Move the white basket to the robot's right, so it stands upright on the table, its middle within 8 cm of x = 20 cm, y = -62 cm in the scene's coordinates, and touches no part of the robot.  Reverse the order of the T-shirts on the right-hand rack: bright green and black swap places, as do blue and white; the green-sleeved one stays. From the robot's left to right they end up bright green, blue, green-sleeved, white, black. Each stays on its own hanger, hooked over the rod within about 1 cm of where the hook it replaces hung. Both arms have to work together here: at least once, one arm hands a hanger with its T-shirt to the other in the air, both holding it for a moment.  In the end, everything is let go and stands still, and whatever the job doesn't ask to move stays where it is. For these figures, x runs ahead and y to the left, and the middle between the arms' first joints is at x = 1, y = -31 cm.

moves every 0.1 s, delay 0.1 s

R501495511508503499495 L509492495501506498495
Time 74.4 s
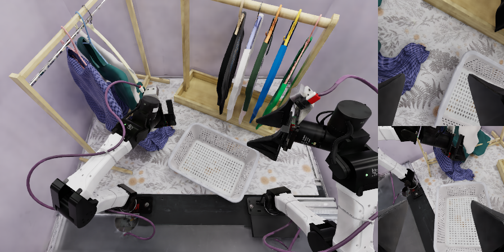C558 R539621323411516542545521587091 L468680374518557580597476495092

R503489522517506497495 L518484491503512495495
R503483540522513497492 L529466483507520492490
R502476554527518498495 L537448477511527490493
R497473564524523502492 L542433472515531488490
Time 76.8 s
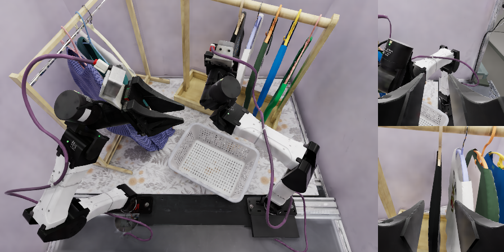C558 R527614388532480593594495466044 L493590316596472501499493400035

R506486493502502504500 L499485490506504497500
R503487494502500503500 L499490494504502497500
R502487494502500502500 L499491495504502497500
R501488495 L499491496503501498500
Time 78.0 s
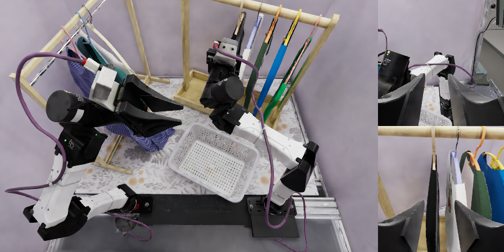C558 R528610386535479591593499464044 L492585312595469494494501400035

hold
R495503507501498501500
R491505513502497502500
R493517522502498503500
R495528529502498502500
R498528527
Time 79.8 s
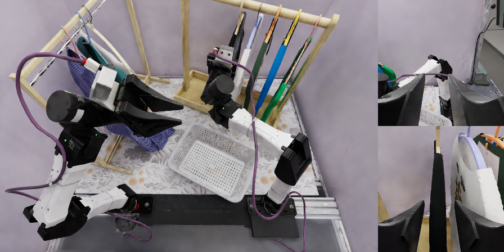C558 R530627402536479591593501463044 L492585312595468494494501400035

R502515514
R504515515499499499500
R502514513
R501513510
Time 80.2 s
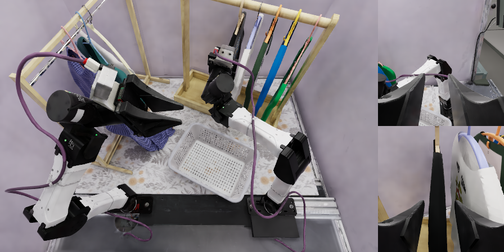C558 R531628404537479590593501462044 L492585312595469494494501400035

R499512508
R499511507
R499511507499498498500
R499511507
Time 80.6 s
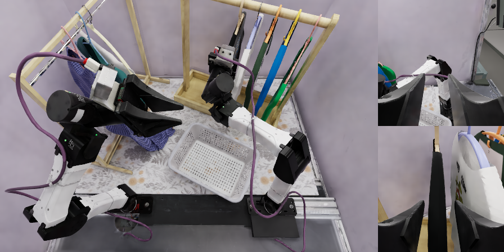C558 R531629405537479590593502462044 L492585312595469494494501400035

R500510506
R499508505
R499505502
R499502501
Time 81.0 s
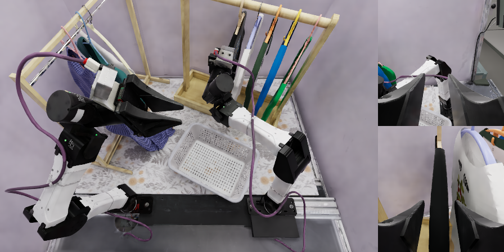C558 R531631406536479591593500464044 L492585312595469494494501400035

hold
hold
hold
hold
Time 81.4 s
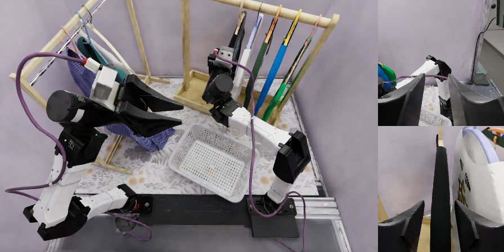C558 R531631406535479591593500464044 L492585312595469494494501400035

R501500499500500500460
R501500499500500500460
R501499499500500500468
R501499499500500500484
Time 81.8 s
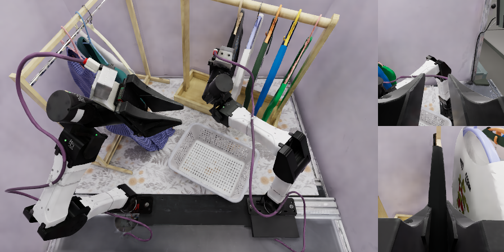C558 R531632407535479591593499464016 L492585312595469494494501400035

R501499499500501501484
R501499499500501501484
R501493498
R501487498
R501487498
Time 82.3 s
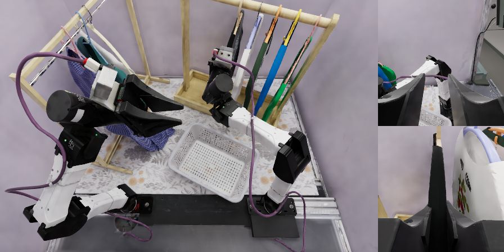C558 R531632407535479591593499464016 L492585312595469494494501400035

R501488498
R501489498
R501489498
R501489498
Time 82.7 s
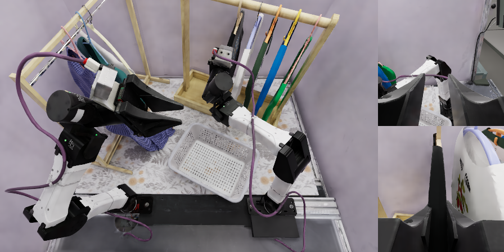C558 R531631407535480592593498464016 L492585312595469494494501400035

R501489498
R501490498
R501490498503500502490
R501491498503500503490
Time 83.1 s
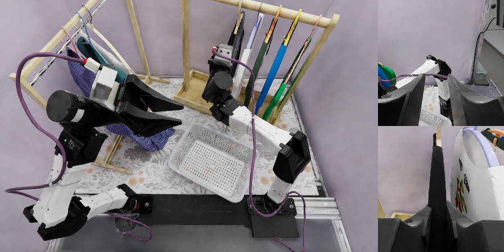C558 R531631407535481592593496463016 L492585312595469494494501400035

R501491498503499503490
R500491498503499503490
R500492499503499502490
R500493499503499502490
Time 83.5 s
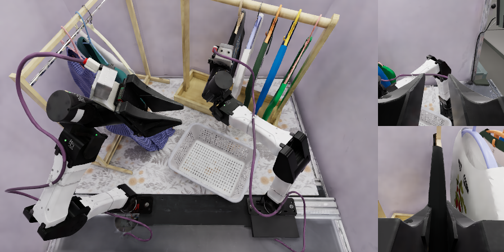C558 R531630406536481591593497463016 L492585312595469494494501400035

R500494499503499502490
R500495499
R500496499
R500498499
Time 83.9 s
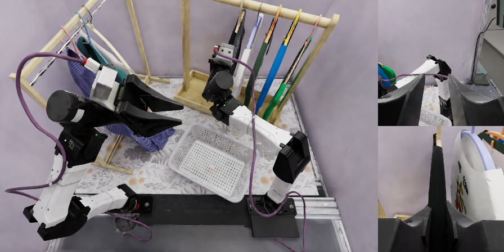C558 R531629406536480591593499463016 L492585312595469494494501400035

hold
hold
hold
hold
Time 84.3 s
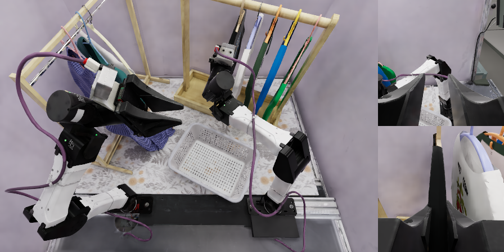C558 R532629406536479591593501463016 L492585312595469494494501400035

hold
hold
hold
hold
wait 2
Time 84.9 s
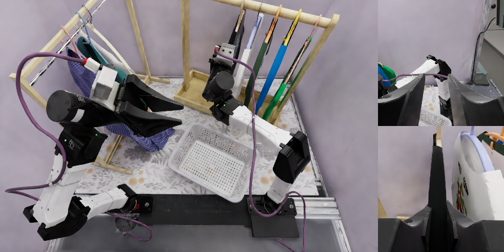C558 R531629406536479591593501463016 L492585312595469494494501400035

hold
hold
R498497501500502500490
R495497502499504499490
R486497507499506499490
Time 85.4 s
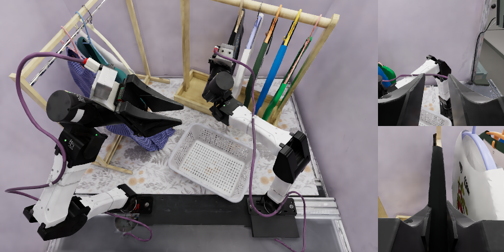C558 R531629406535479591593500464016 L492585312595469494494501400035

R478497511500508500490
R471501514499509500490
R471504513499508500490
R482503508498507500490
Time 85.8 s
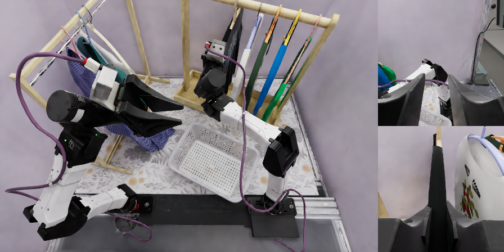C558 R525628410539478590592499460016 L492585312595469494494501400035

R487502505498507501490
R489502504498507501490
R487503505498506501490
R487506505499505501490
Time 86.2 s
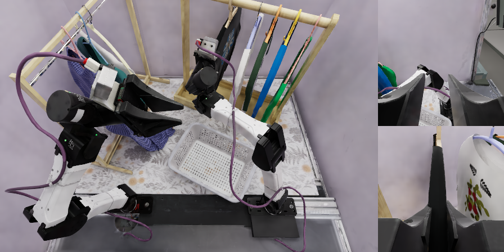C558 R520628412543478588590500456016 L492585312595469494494501400035

R489508505499503500490
R489509504499503501490
R491509504
R492511503
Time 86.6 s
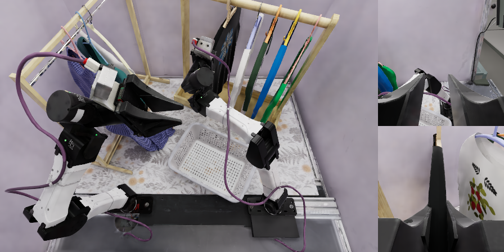C558 R518628413545478586589502454016 L492585312595469494494501400035

R493514503497502498490
R493514502497502498490
R493515503497501498490
R493515503497501498490
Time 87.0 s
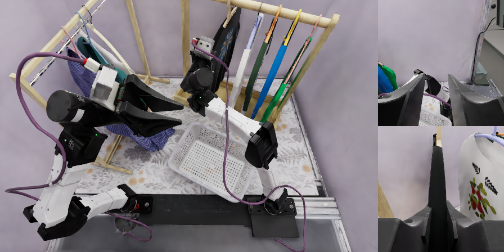C558 R518628413546478586588503454016 L492585312595469494494501400035

R493515503496501498490
R493515503496501498490
R493515503496501498490
R493514503496501498490
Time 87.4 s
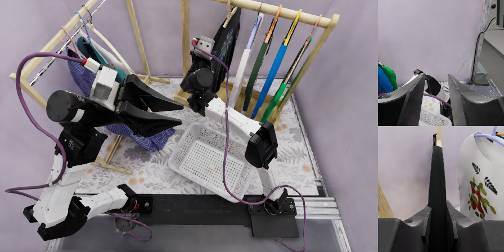C558 R518628413546478586588503453016 L492585312595469494494501400035

R493513503497501498490
R496508502
hold
hold
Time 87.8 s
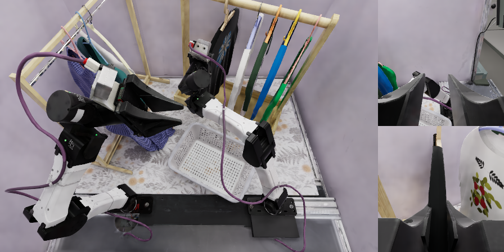C558 R516632414546479586588501453016 L492585312595469494494501400035

hold
hold
hold
hold
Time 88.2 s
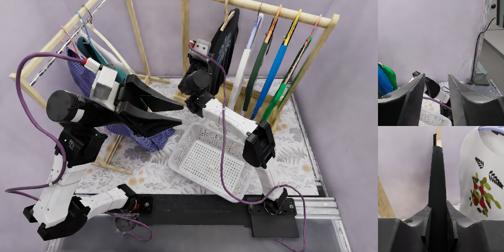C558 R516632414546479586588501453016 L492585312595469494494501400035

hold
hold
hold
hold
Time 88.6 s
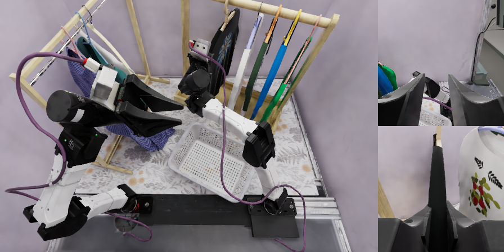C558 R516631414547479586588500452016 L492585312595469494494501400035

hold
R500500501500500500520
R500501501500500500520
R498497494499500499518
R496495487498501498500
R487486479498498497500
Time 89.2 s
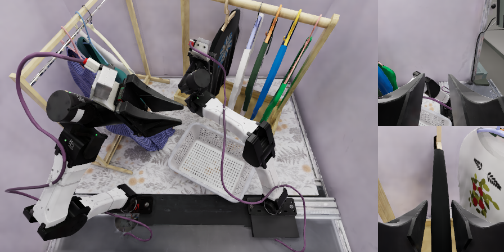C558 R516630414547479586588500453035 L492585312595469494494501400035

R479477471497495497500
R480462465498492499500
R484453462497489499500
R510454465497493501500
